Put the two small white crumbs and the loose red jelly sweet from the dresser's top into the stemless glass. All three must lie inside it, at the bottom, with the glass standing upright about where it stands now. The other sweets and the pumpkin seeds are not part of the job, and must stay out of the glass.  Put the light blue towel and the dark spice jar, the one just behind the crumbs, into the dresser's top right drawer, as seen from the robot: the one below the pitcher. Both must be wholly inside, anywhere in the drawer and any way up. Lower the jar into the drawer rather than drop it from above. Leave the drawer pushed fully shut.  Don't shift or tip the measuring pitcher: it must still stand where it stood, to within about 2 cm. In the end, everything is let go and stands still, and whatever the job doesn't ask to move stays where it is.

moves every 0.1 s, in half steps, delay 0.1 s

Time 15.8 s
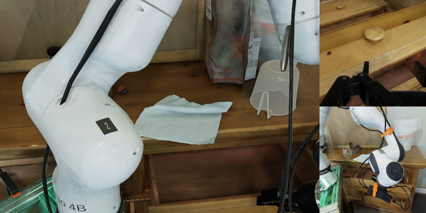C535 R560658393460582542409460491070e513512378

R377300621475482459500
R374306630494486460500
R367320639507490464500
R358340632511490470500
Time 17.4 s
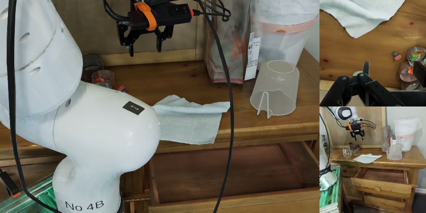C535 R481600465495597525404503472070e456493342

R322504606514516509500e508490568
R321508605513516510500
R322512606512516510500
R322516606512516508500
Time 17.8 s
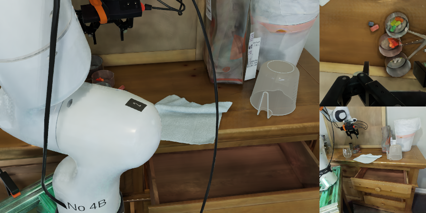C535 R455599480495594533403502478070e456492351

R324528607512514508500
R326538607512514508500
R341550599512514510500
R387542574507512511500
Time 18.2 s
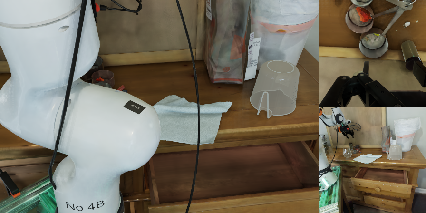C535 R430603493498591540402505483070e458492366

R395546568507512513500
R428534549503508511500
R429532541503508509500
R427532532504506508500
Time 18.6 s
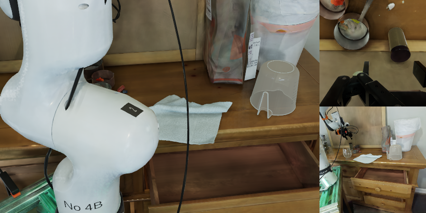C535 R420608501496590543401502486070e464495381

R442522520503506505500
R459514510
R478506504
R492500500
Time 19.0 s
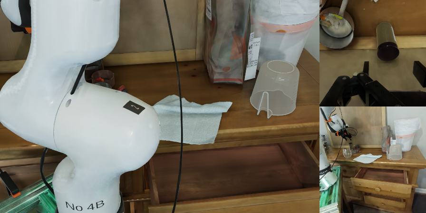C535 R412611505493589545401499488070e467498389

R495500494
R494500492
R494500492
R498500493
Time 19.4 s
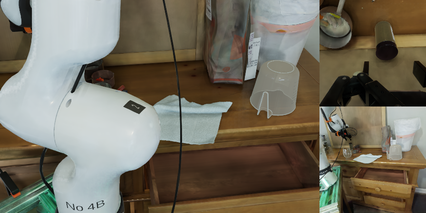C535 R411611505494589544401499489070e467498390

R501498496
R504498499
R506496500
R504496499
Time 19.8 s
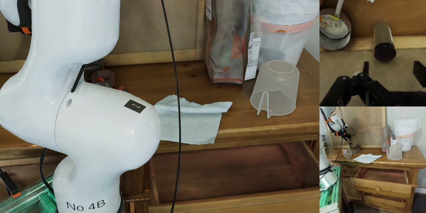C535 R411612505495590544401499489070e466498390

R503496499
R503496499
R503498497
R501498496
hold
